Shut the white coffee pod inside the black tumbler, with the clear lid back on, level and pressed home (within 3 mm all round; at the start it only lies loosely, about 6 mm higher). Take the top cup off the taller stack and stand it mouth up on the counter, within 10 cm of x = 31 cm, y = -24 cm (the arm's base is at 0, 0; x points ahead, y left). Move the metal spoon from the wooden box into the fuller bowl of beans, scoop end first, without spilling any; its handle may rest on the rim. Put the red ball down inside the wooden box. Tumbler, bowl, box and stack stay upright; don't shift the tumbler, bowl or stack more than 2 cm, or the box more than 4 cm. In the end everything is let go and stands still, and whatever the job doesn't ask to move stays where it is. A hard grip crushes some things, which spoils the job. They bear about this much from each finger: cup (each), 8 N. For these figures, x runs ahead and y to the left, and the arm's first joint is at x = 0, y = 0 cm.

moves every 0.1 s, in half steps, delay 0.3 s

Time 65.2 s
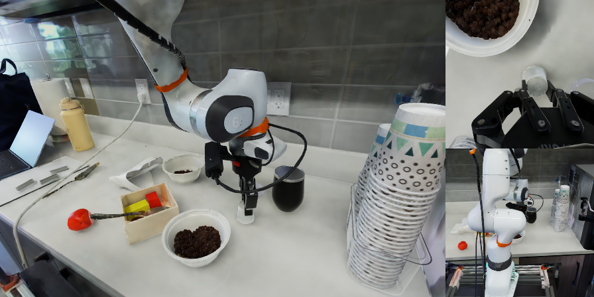C524 R516597365500600500492500600033e454449307

R538364516498494497490
R546364513497494495490
R554370511497492495490
R562364513495492496490
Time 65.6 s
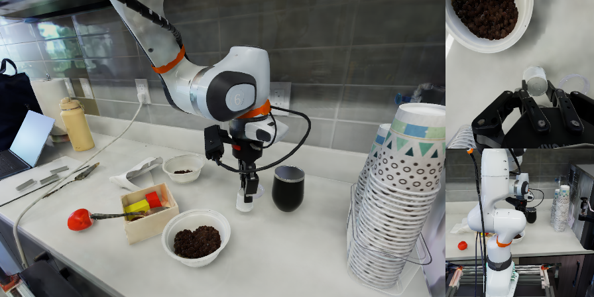C524 R516587366498600501491499600033e451447303

R582378517495492496490
R595398520495494496490
R605438524495494496490
R603470525495496496490
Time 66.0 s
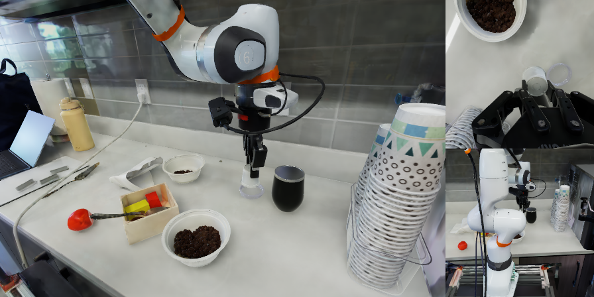C524 R521569369498600502488498599033e447444297

R595492527493496497490
R584502528494498499490
R571498526
R560494524
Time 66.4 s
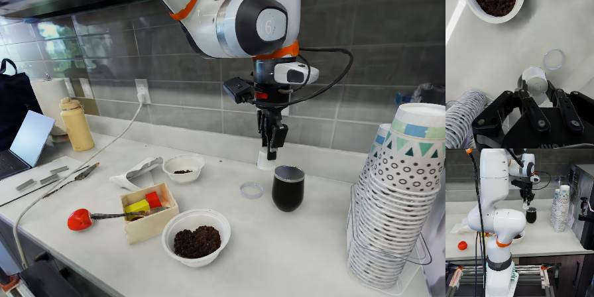C524 R531560371499600502485498599033e449445298

R551490520
R545486519
R541486517
R538486516
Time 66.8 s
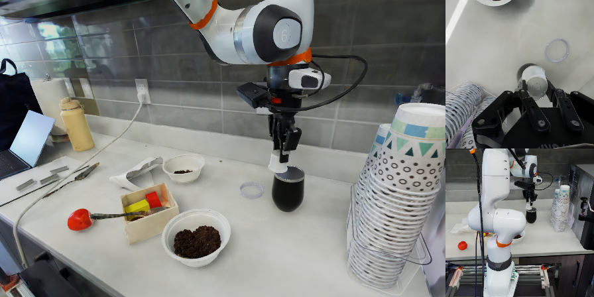C524 R539564373500600501484499599033e454448304

R538486516
R537488514
R534484512
R528482511
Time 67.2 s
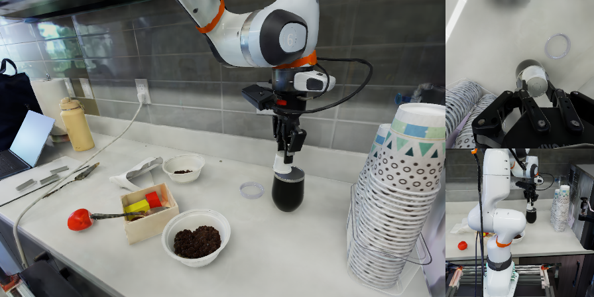C524 R542565374500600501484499599033e456450306

R525478510
R523476509
R523476509
R520478509
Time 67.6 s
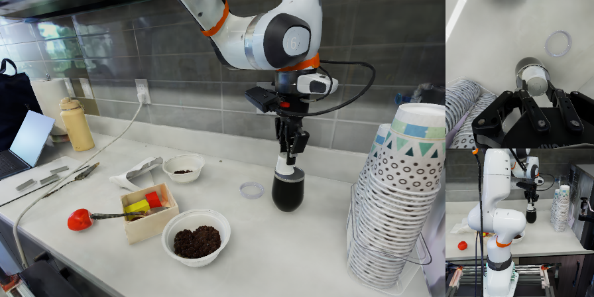C524 R543567375499600501484499599033e458451307

R514486508
R506494506
hold
R498502501
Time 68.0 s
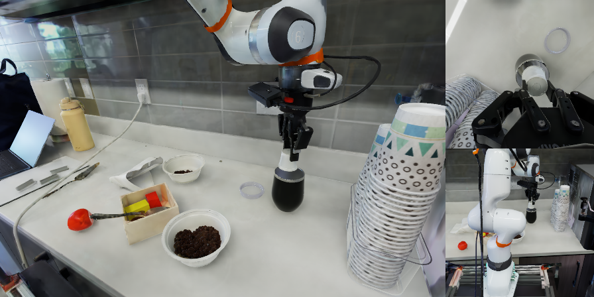C524 R546564376499600500484499599033e458451307

hold
hold
hold
hold
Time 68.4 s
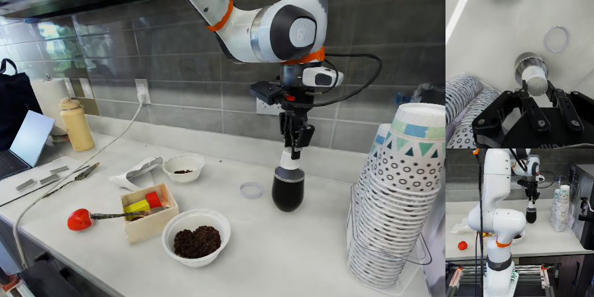C524 R546564376500600500484500599033e459452308

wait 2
R497516499500498500490
R497532499
R497556499
R497574499
R501564502
R502562503
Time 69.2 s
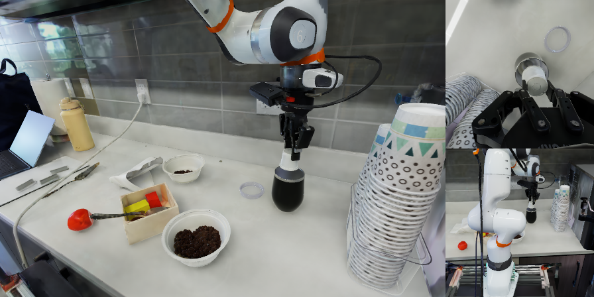C524 R546565376499600499484500599033e459452309

R503552505504498495490
R502548506504498495490
R500542504504498495490
R500536504505498497490
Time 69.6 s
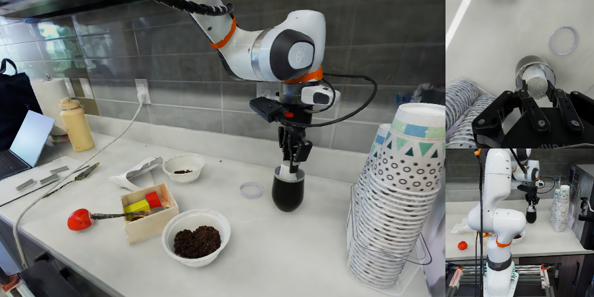C524 R546573375498600498484502599033e462454311

R500532504505500497490
R500528504505500497490
R500528504505498497490
R500528504
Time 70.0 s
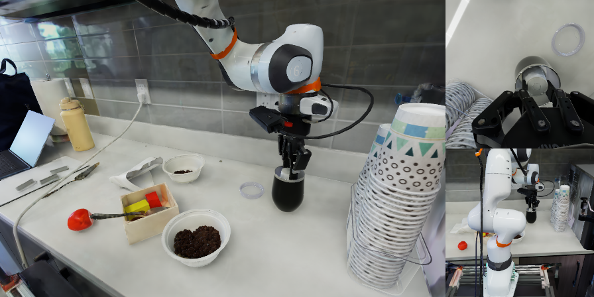C524 R546579375499600498484502599033e463456313

R500528504
R500522504505500497514
R500516504505500497506
R499510503505500497506
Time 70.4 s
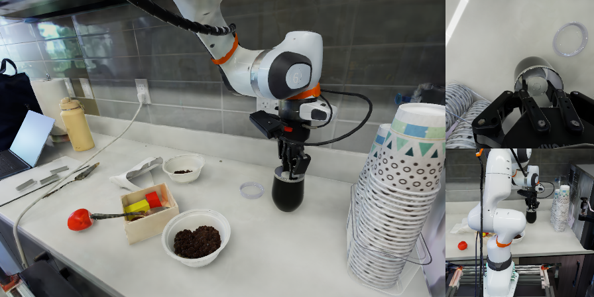C524 R546582376499600498484502599033e464457314

R499508503
R499506503
R497506502
R496504500
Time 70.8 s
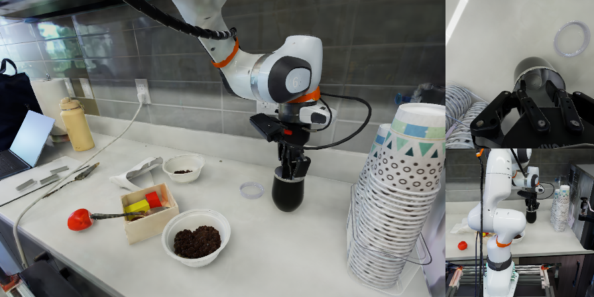C524 R546584376499600499484501599039e465458315

hold
hold
R499496498
R499494498
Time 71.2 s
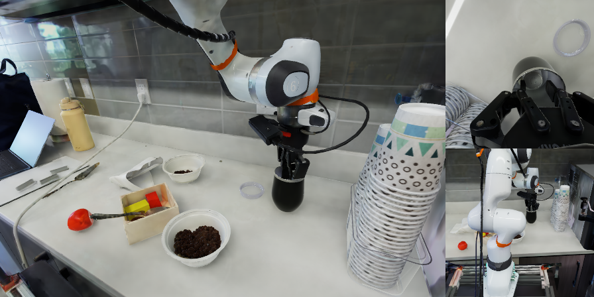C524 R546585376500600500484500599039e465458315

R500494500
R498494501
R497496499
hold
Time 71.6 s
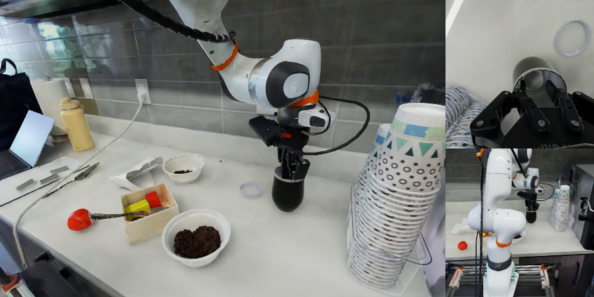C524 R546585376500600500484500599039e465458315

hold
hold
hold
hold
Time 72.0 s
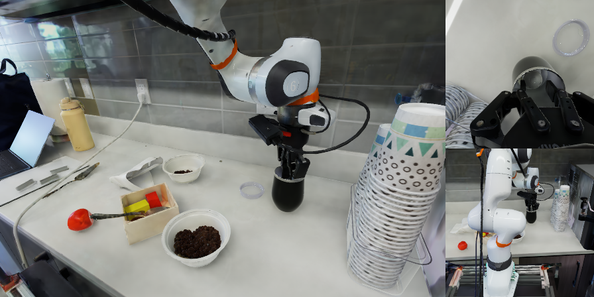C524 R546585376500600501484499599039e464457314

hold
R500474500
R500446500
R497418499499496498500
R496398498498492497500
R483400511496480493500
R468412520494470487500
R450446536491460486540
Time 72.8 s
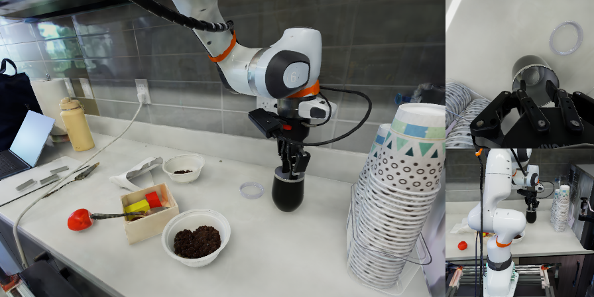C524 R546578377501600502483498599039e462455312

R434476546490454485540
R448496533491462489540
R453512534491460489532
R461520539493456488524
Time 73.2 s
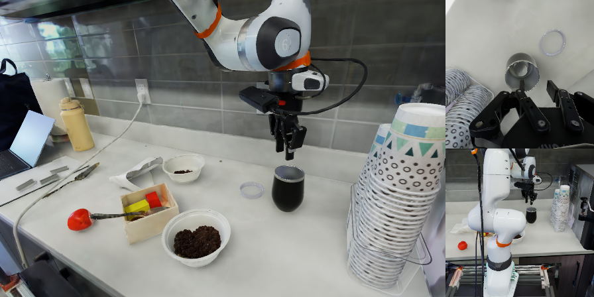C524 R541565382505600504469498595046e456450308

R462528545493450488515
R460534553493446488506
R468544554492446491500
R476552553493444493500
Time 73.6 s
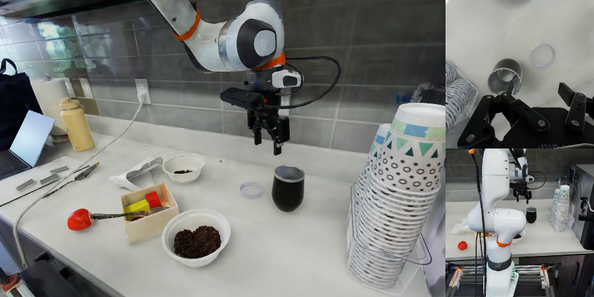C524 R532566388507600502450502587081e453449308

R489564547492444495500
R499572543492444495500
R510576539493444497500
R516576537494444499500
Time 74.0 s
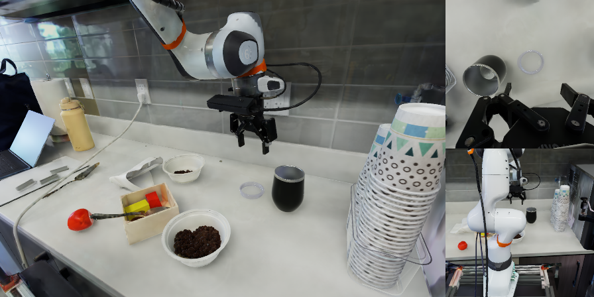C524 R523571395507600502429504570084e453450311

R523576533496444500500
R526572531496446500500
R526556526497460499500
R526550526498464501500
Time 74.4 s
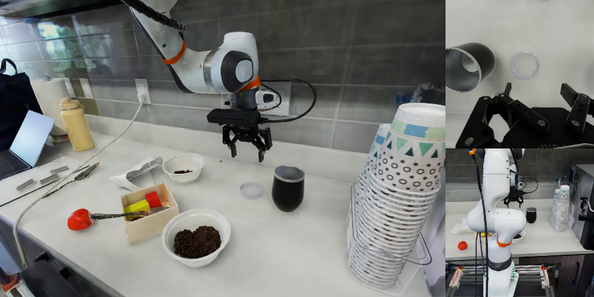C524 R520579398506600501414504551084e455453315

R523544526498468501500
R522542524498468501500
R521538522500474500500
R520536520500478500500
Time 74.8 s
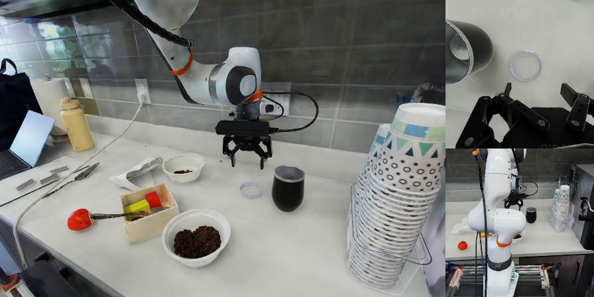C524 R520588400503600500404502528084e460458319

R520534520500480500500
R520532520500482500500
R520532520500482500500
R521532518500482500500
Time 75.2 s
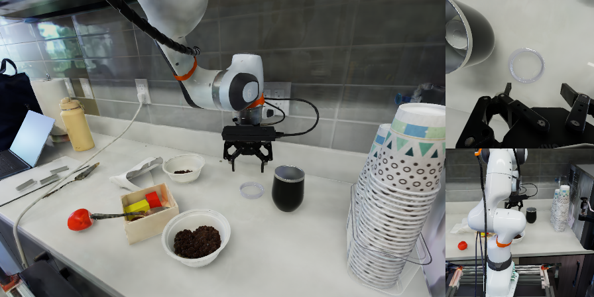C524 R520591400500600500401500516084e462460320

R521526518502488499500
R520522516501492497500
R520516516
R518514517
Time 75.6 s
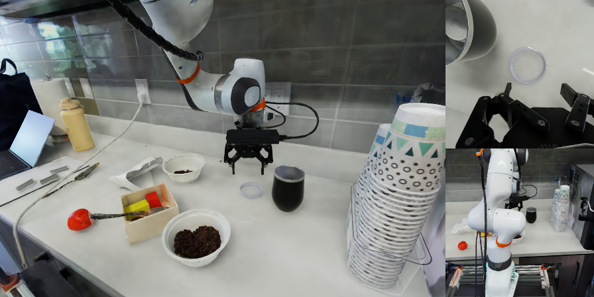C524 R520594401499600500400499507084e464461321

R518514517
R518514517
R517514515
R514510510
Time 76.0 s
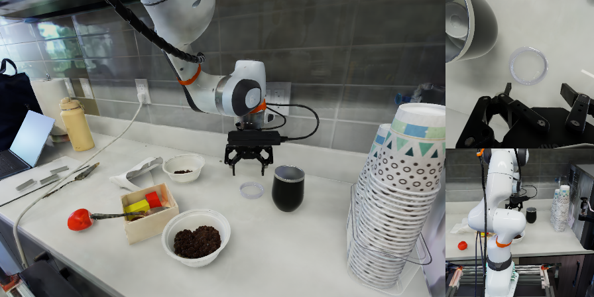C524 R521595401499600500400499506084e465462321

R509506506
R506502501
hold
R498496497
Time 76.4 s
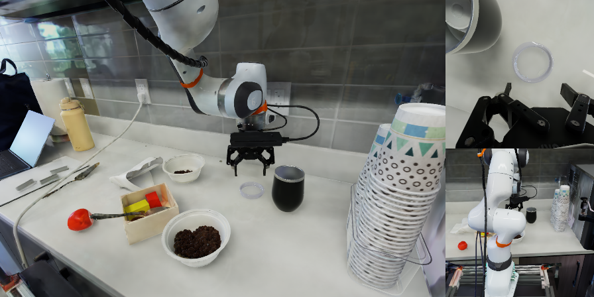C524 R522596403500600500400500504084e466464323

R498496497
R498496497
R498496497
R498496497
R496496498
R496496498
R496496498
R498496497
R498496497
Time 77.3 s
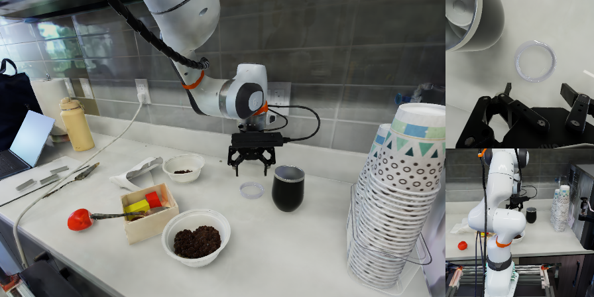C524 R523597403500600500400500504084e467464323

R497498495
R497498495
R497500495
R497500495
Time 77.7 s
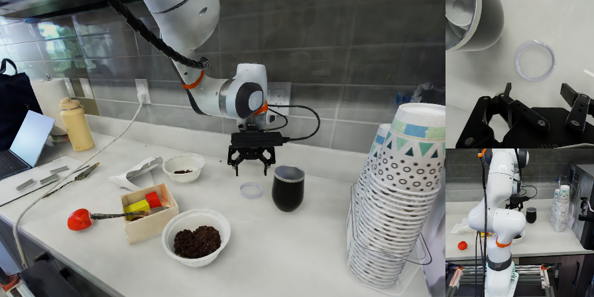C524 R523597403500600500400500505084e467464323

R497500495
hold
hold
hold
hold
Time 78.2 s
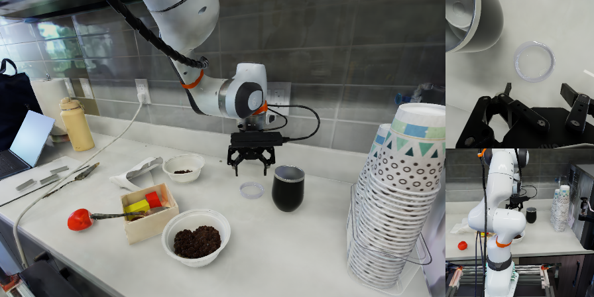C524 R523596403500600500400500505084e466464323

hold
R500514500500492500500
R496528498500484500500
R493544497501474502500
R493556500501466502500
R498550504501470502500
R504540502503478501500
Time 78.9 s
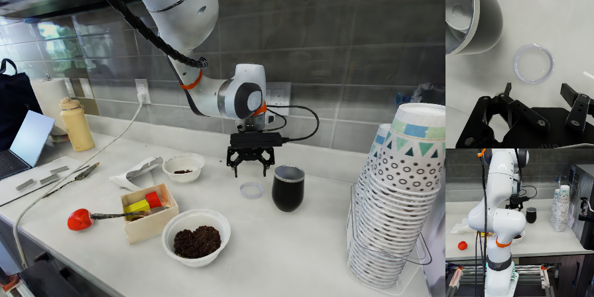C524 R522597402501600499400501502084e466464323

R506528501503484501500
R508518497503488501500
R509512492503490501500
R509510487503492501500
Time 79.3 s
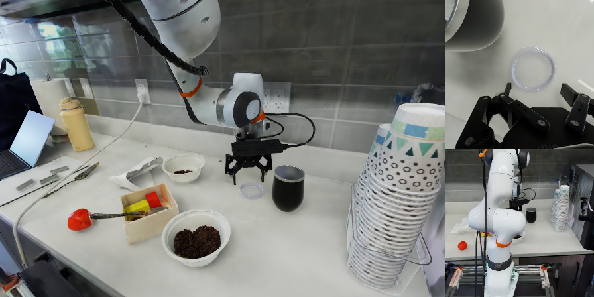C524 R521603400500600499400500491084e468465323

R508508486503492501500
R507506484503494501500
R504502483503494501500
R504500483503494501500
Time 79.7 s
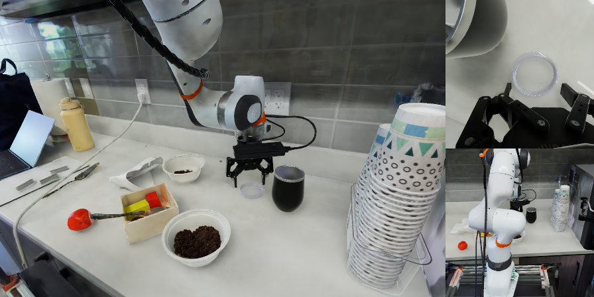C524 R521604398500600499401500489084e468466323

R503498482503494501500
R503498486503494501500
R502498492503494501500
R501498497503492501500
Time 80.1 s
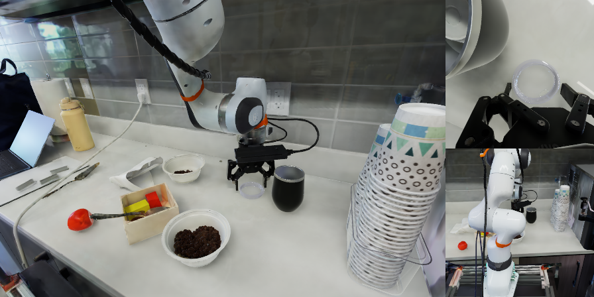C524 R522605396500600499401500489084e469465322

R501498502503492501500
R501500502503494501500
R501500502
hold
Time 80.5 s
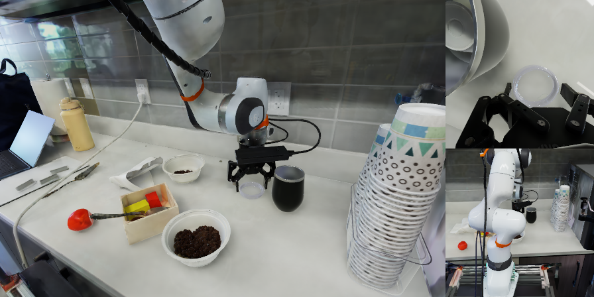C524 R522604394500600499401500489084e469464321

hold
hold
hold
hold
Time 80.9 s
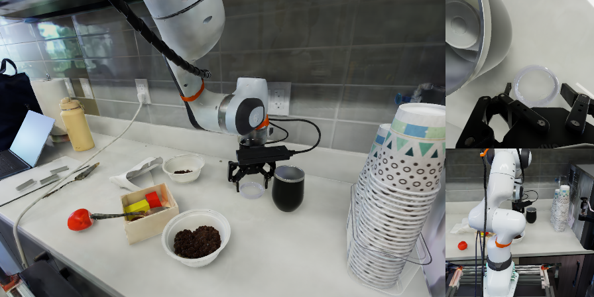C524 R523604394500600499401500486084e469464321

R499500503501500502486
R498500501501500502486
R498500501501500502489
R498502501501500502491
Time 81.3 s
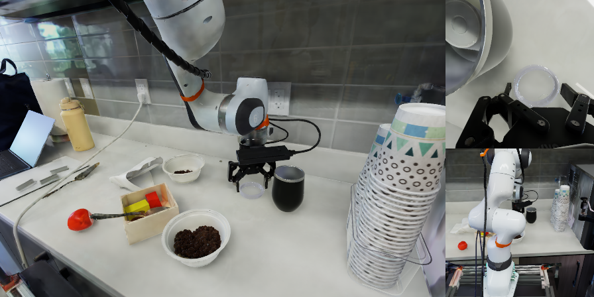C524 R523604394500600499401500486084e469464321

R500502500500500500491
R501502502500500500491
hold
hold
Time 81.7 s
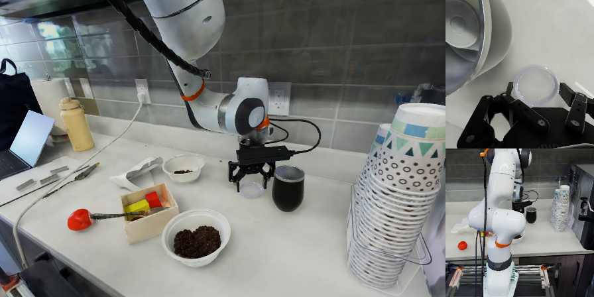C524 R522604394500600500401500486079e469464320

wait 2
R499476503499504498490
R499450506499506498490
R494404509498514497490
R488368510495520496490
R485342502492526495490
R488330496491530496490
R508340479492530498490
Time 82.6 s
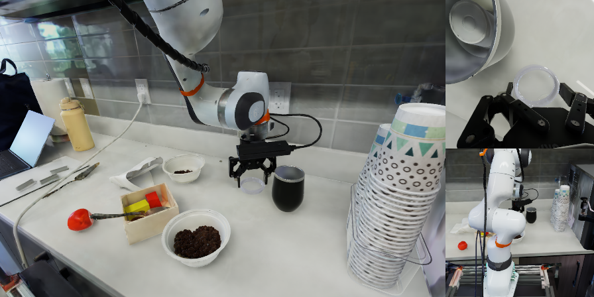C524 R523601395501600501401501487079e468463320

R528356461494530499490
R550400445496528500490
R563438434497526502490
R562468437496522505490
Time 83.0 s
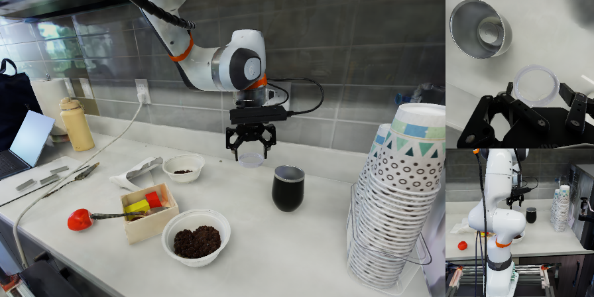C524 R523575396503600500400503499079e459453312

R563496439496520505490
R560508445497516507490
R554516454497512507490
R548518463497510507490
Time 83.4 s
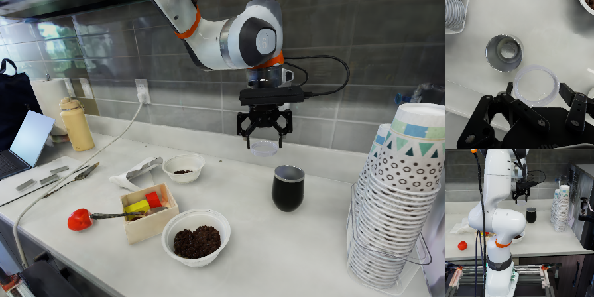C524 R532565388504600500401504510079e456450307

R539516475498508504490
R533516484498506504490
R530516491
R527516495499504503490
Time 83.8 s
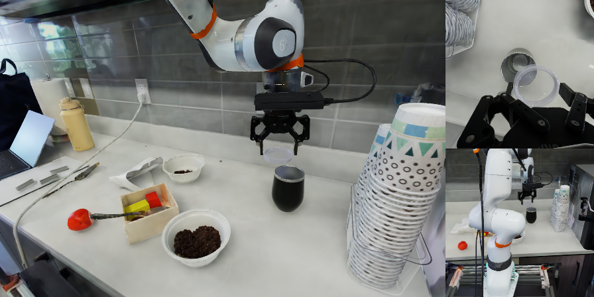C524 R539567380502600500401502516079e459450306

R528514496
R528514496501504502490
R528514496
R528514496501504502490
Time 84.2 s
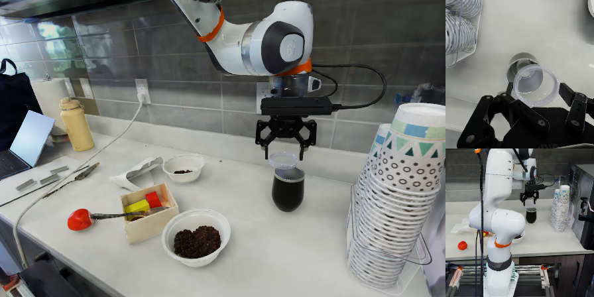C524 R541569377501600500402501518079e460451306

R525512498
R523510502
R520506506
R517504508
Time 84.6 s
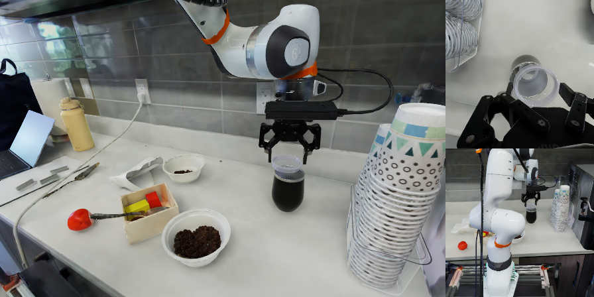C524 R543571376500600500402500520079e462452306

R517502508
R516502507
R513504506
R508504505
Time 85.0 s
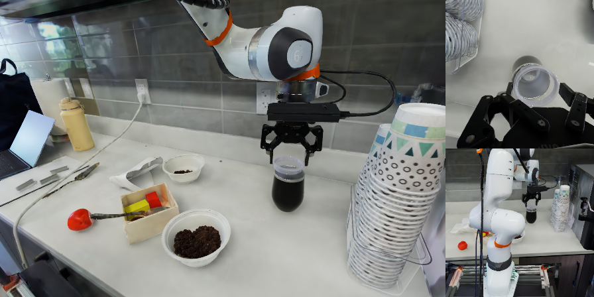C524 R544571375500600501402499520079e462452306

R504502502
hold
R497498499
R494496499
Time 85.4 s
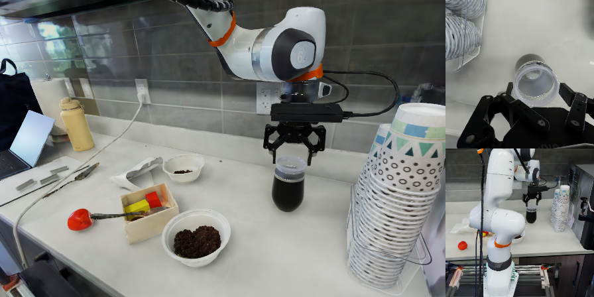C524 R546572376500600501402500521079e463453307

R493498497
R493498497
R495498496
R495498496
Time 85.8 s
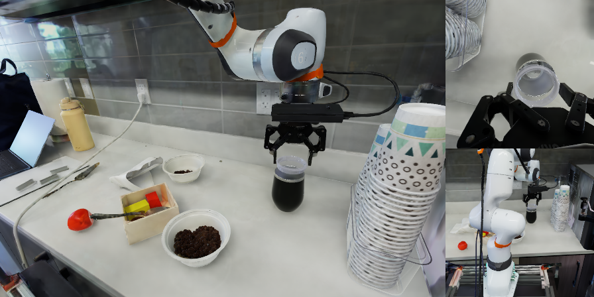C524 R547572376500600501402500521079e464454307

R495498496
R495498496
R496496498
R498496497
R499496498
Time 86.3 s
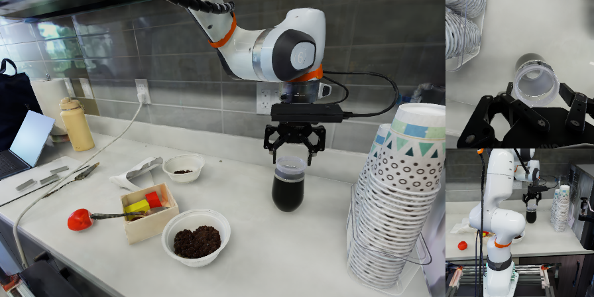C524 R546572376500600501402500520079e464454307

R499496498
R496508498
R495520496
R495528496
R495536496
R500540500
R504542502
R509534506
R510528508
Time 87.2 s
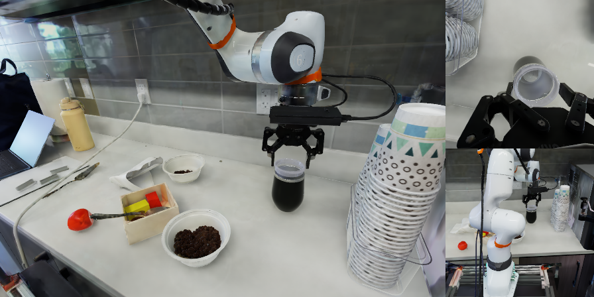C524 R545573375499600500402499520079e464454307

R510522508502500496514
R509524506
R509524506
R510522508
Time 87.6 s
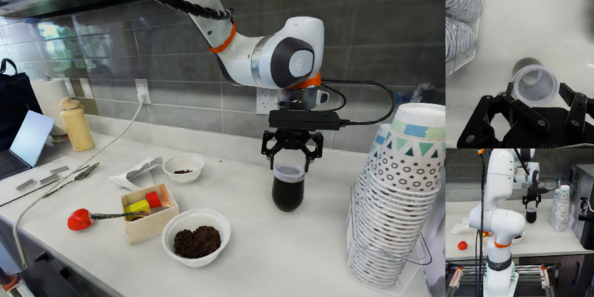C524 R544576375498600499402498521079e464454308

R509518506
R505510504
R504502502
R500498500
